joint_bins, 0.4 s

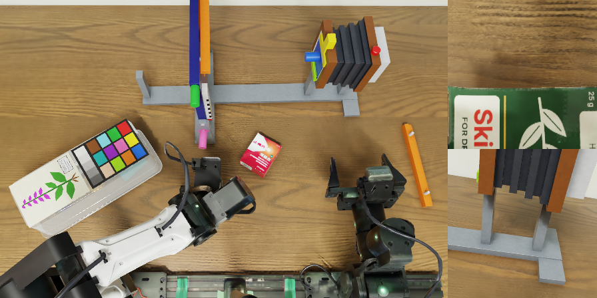R joints 2 0 0 -6 0 -10, 244 -247 167, 99 1 -12, 3 -99 15, 95. L joints -56 82 38 -27 -22 -51, 207 61 44, 48 -2 -88, -2 -100 1, 60. Camera 22 31 890, 33 -1 -94, 0 -100 1

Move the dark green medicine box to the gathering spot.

128 128 128 128 128 128 255 128 135 121 143 128 127 149
